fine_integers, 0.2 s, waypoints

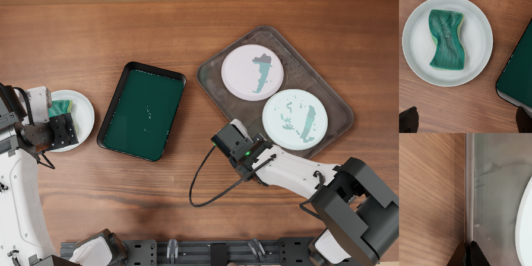R 261 -108 24, 41 -21 -89, 53 -74 42, 6. L 276 367 182, 41 9 -91, 21 -98 0, 79. Camera 32 28 920, 30 1 -95, -2 -100 -2
26108,-10829,2374,26051,9020,4632,566,27647,36726,18198,-30089,-3199,-6540,7917

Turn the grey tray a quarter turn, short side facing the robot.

28743,-8886,3036,26541,4521,4949,0,27658,36686,18207,-30140,-3079,-6496,8022
